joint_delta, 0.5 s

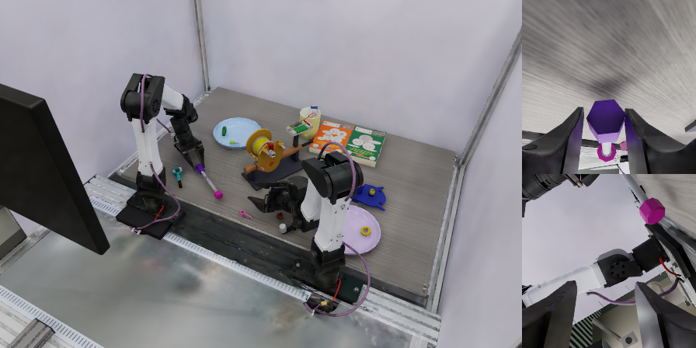R joints 49 92 8 66 -20 113, 149 5 102, 33 90 -29, -54 -7 -84, 44. L joints 13 99 53 -51 15 -43, 231 286 27, -5 -29 -95, 84 -53 11, 27. Camera -623 -412 1006, 65 33 -69, 45 -89 0

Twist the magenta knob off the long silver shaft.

R500500500500500500499 L496439434513625403473
